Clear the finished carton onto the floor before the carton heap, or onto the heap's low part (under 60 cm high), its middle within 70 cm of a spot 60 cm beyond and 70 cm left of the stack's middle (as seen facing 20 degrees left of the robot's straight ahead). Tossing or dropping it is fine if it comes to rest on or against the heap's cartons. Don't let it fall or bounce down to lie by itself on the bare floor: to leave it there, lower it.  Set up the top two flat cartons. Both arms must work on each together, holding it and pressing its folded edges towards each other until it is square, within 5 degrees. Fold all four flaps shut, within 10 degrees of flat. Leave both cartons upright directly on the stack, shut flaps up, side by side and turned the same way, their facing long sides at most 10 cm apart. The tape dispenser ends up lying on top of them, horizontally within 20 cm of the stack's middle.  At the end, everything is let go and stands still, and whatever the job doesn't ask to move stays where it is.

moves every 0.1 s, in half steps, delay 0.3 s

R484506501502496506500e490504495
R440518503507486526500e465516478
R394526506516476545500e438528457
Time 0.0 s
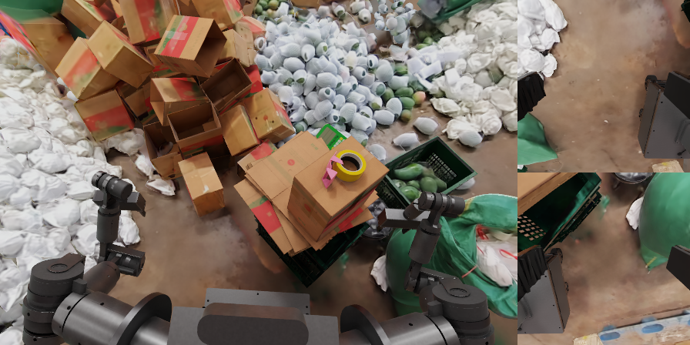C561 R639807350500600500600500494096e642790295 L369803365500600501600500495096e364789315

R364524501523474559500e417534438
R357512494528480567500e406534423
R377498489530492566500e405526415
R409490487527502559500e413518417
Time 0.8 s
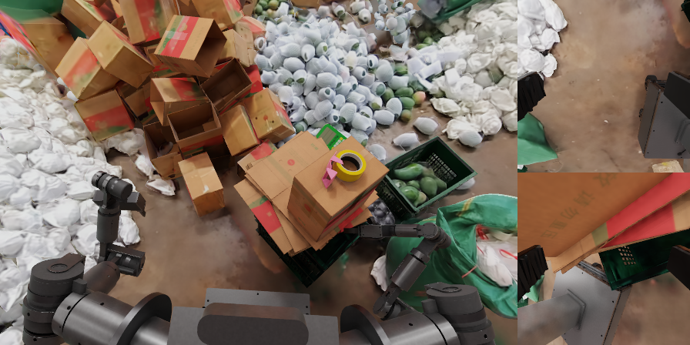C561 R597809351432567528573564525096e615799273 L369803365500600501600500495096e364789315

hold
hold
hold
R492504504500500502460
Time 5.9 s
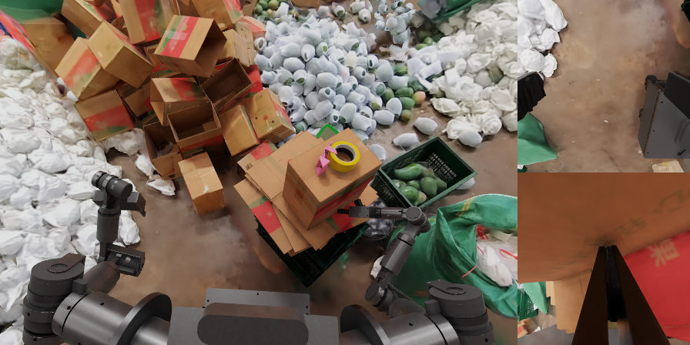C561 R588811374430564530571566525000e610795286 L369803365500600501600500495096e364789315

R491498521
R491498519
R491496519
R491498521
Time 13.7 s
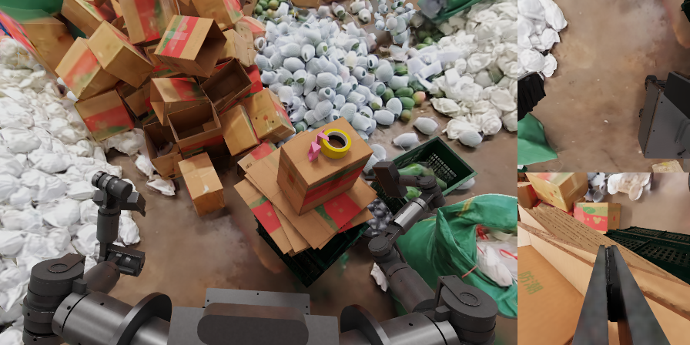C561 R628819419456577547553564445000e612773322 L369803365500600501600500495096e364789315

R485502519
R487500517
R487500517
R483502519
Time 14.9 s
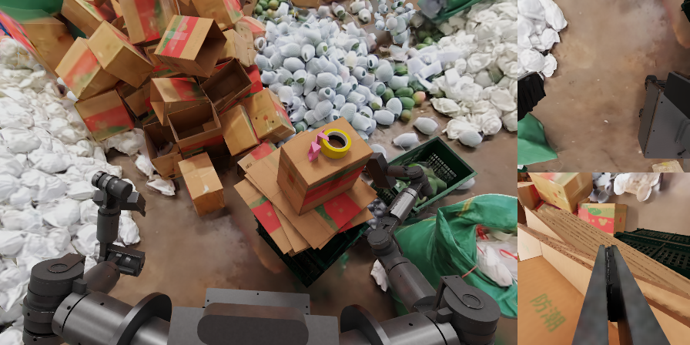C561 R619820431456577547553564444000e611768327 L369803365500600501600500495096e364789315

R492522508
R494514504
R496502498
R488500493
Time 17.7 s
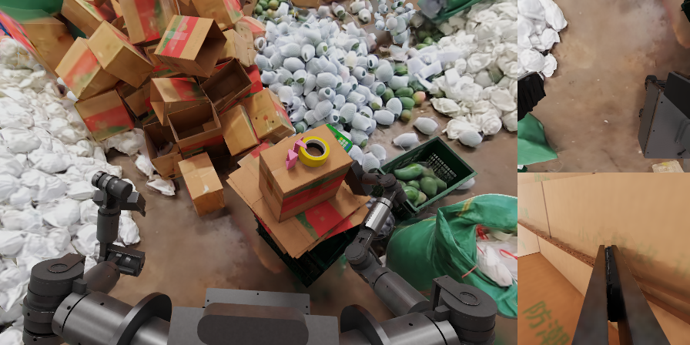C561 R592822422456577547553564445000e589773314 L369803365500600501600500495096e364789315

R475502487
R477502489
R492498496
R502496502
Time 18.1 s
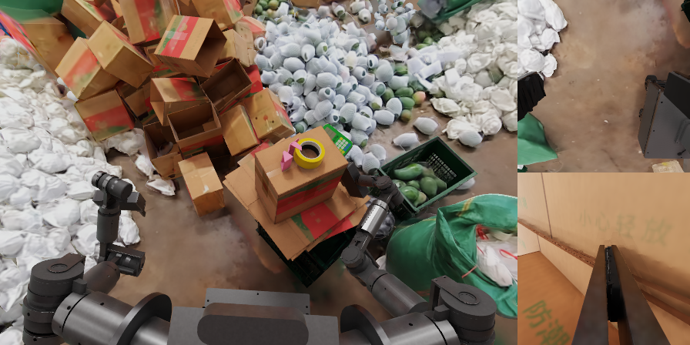C561 R587822419456577547553564445000e586774312 L369803365500600501600500495096e364789315

R502492502
R500486500
R490490495
R477498489
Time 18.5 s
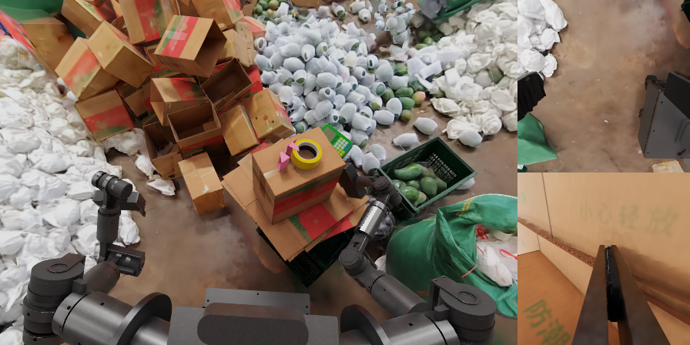C561 R586821419456577547553564445000e585774311 L369803365500600501600500495096e364789315

R479500491
R479500489
R477502487
R479502491
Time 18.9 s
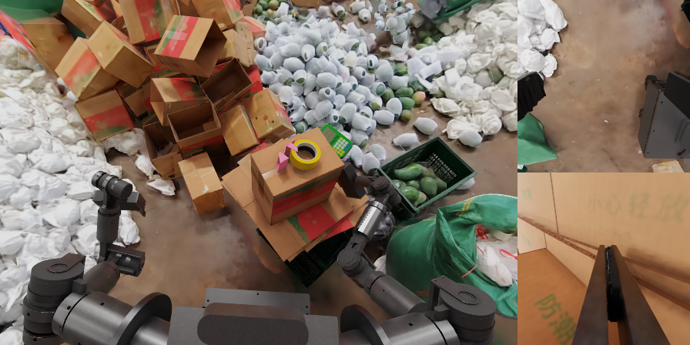C561 R583820418456577547553564445000e582773310 L369803365500600501600500495096e364789315

R479500489
R475500487e495512482
R479502489e501512484
R483502489
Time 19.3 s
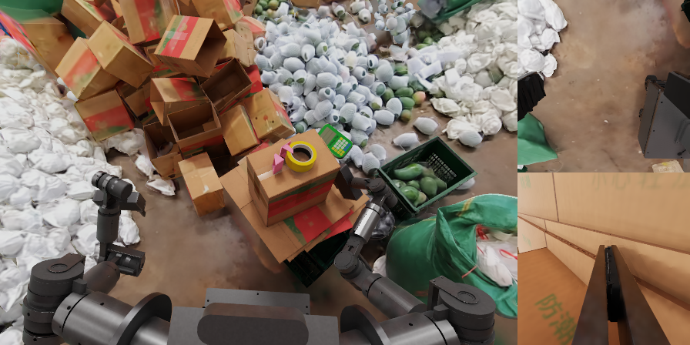C561 R579820415456577547553564445000e580774307 L369803365500600501600500495096e364789315

R477500487
R479502489
R490502495
R496500498e508506496
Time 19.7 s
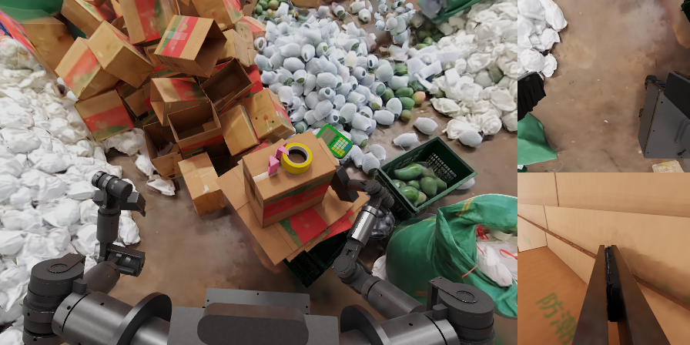C561 R575820413456577547553564445000e579775304 L369803365500600501600500495096e364789315

R532468494e521506509
R568436490
R544460500
R510492503
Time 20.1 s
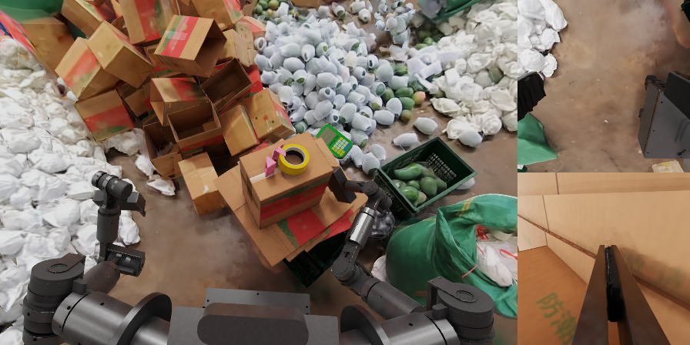C561 R576817411455577546553564444000e579776303 L369803365500600501600500495096e364789315

hold
hold
R500502502
hold
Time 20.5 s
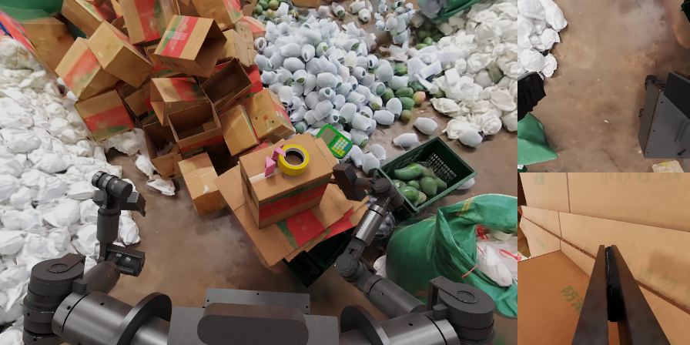C561 R581812411456577547553564444000e581776306 L369803365500600501600500495096e364789315

R500502504
R500502506
R502502504498500498500
R502502504
R500502506
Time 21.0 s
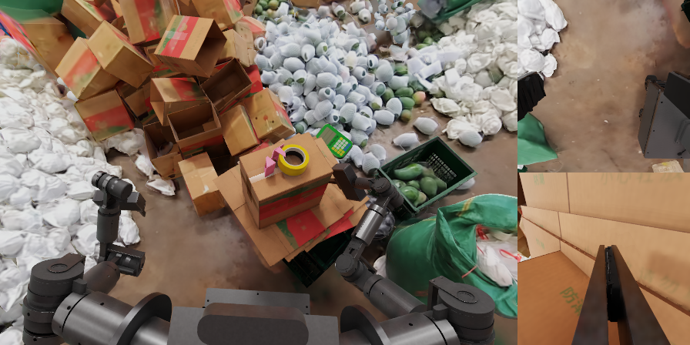C561 R581812412456577547553564445000e581775306 L369803365500600501600500495096e364789315

R500502504
R500502504
R500502504e512506503
R500502504498500498500e512506503
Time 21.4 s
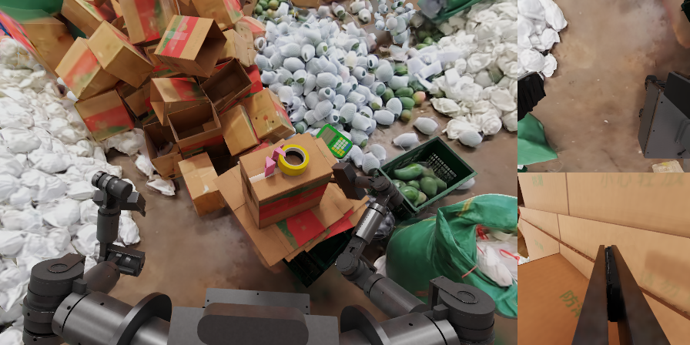C561 R581812412456577546554563444000e582775307 L369803365500600501600500495096e364789315

R502504504
R502502506
R500502504
R500502504
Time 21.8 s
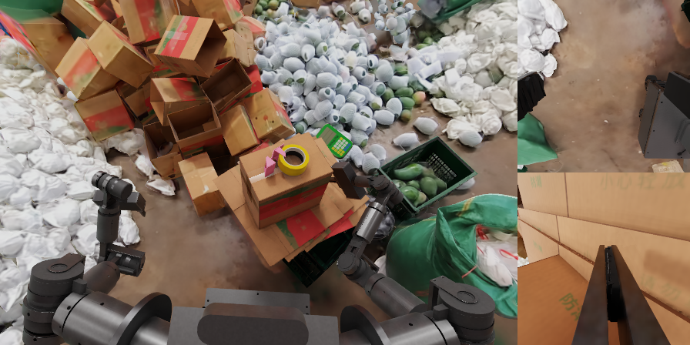C561 R581813413457578545554562444000e584776308 L369803365500600501600500495096e364789315

R500502504
R500502504498500498500
R502504504
R502502506
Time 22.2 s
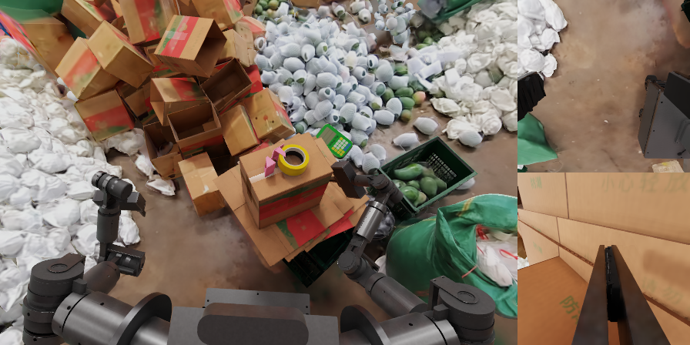C561 R581813414457578545554562444000e584775308 L369803365500600501600500495096e364789315

R500502506
R500502504
R500502504498500498500
R500502504
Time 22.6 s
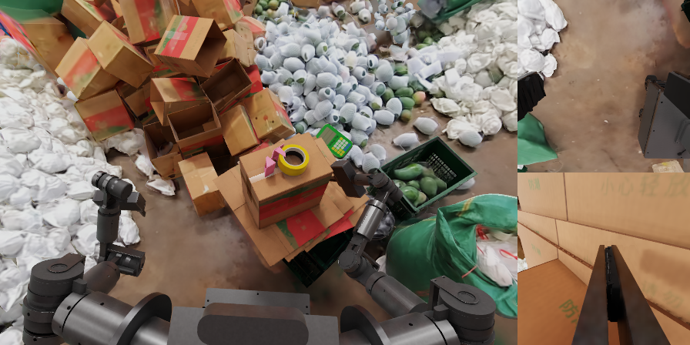C561 R582814415458579544555561443000e584775309 L369803365500600501600500495096e364789315

R500502504
R500502504
R502502504
R502502504
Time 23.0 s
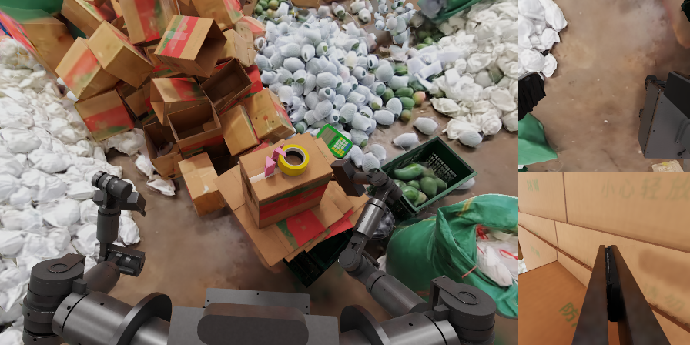C561 R582814416458580544555560443000e585774310 L369803365500600501600500495096e364789315

R500502504498500498500
R500504506
R500502506
R500502504
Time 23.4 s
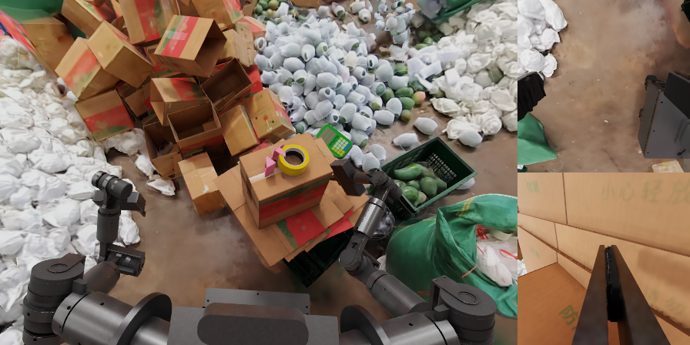C561 R582814416459580543556560442000e585774311 L369803365500600501600500495096e364789315

R500502504
R502502504
R502502504498500498500
R500502504
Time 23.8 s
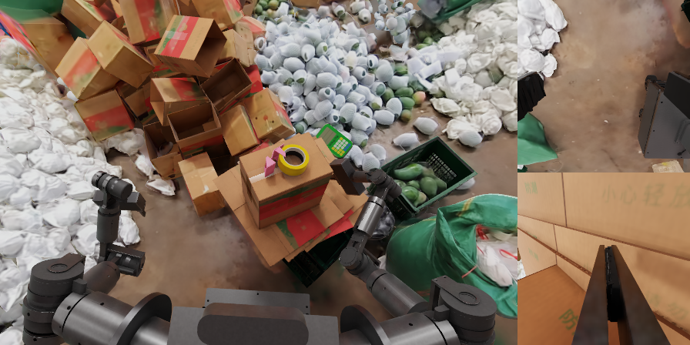C561 R582815417459580543556559442000e585774312 L369803365500600501600500495096e364789315

R500502506
R500502504
R500502504
R500504506498502500500
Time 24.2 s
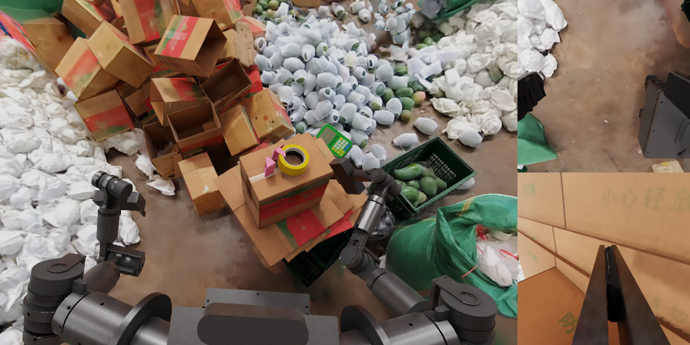C561 R582815418460581542556559442000e586773313 L369803365500600501600500495096e364789315

R502502504
R502500504
R500502504500500498500
R500504504
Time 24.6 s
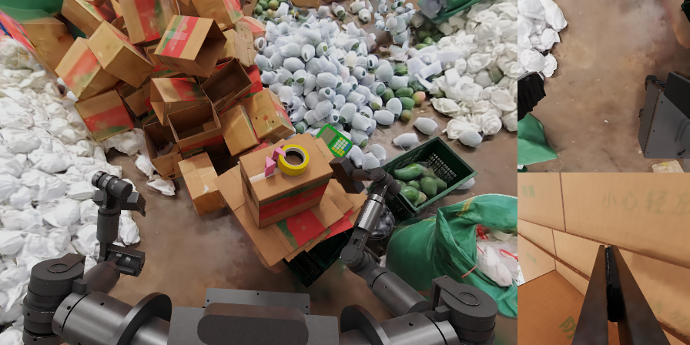C561 R582816419460581542556558441000e586773314 L369803365500600501600500495096e364789315

R500504504
R500502504498500500500
R500502504
R502502506
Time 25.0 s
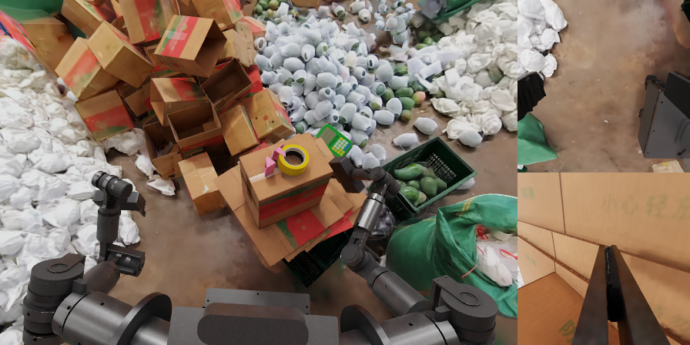C561 R582816420460582542557558441000e587772314 L369803365500600501600500495096e364789315

R502502504
R500502504498500498500
R500502504
R500502504
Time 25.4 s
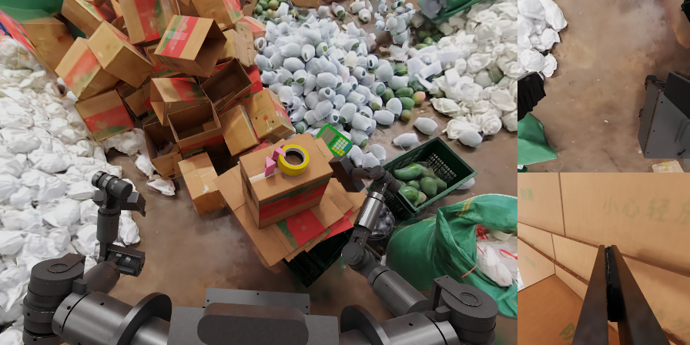C561 R583816421460582541557557441000e587772315 L369803365500600501600500495096e364789315

R500504504
R500502504
R502502506
R502502506498500498500
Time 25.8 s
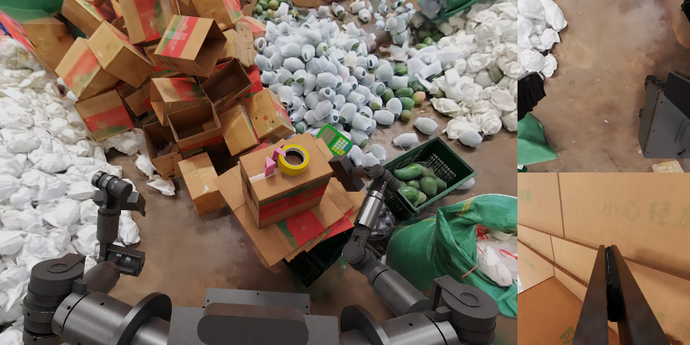C561 R583817421461583540557556440000e588771316 L369803365500600501600500495096e364789315

hold
R500502504
R500504504
R500504504
